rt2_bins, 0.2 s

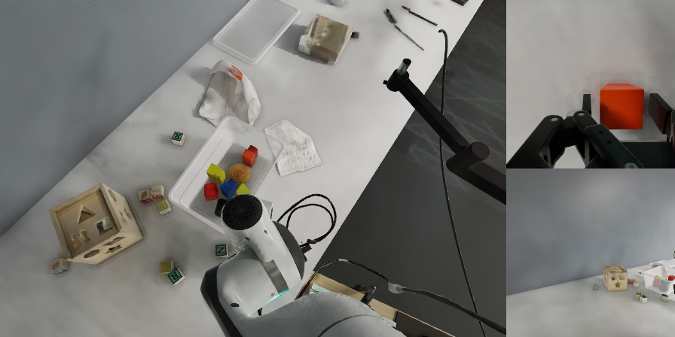R 250 -246 31, -13 7 -99, 53 85 -1, 59. Camera 228 -170 845, 16 -34 -93, -91 -42 0

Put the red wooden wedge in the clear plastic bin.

0 128 128 128 128 128 128 204
